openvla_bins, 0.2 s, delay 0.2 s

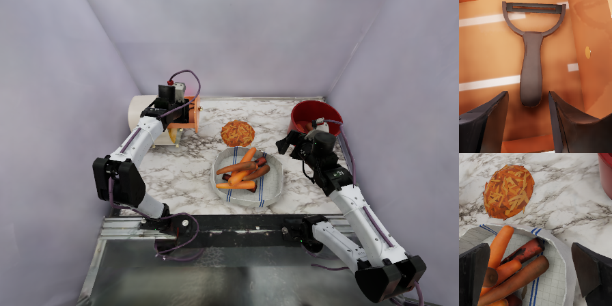R 240 -35 737, -20 -57 80, 93 14 33, 90. L -215 -169 841, 10 -35 93, 99 10 -7, 44. Camera 853, 0 -49 -87

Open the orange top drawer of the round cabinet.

128 128 128 128 128 128 255 128 128 128 127 128 128 124
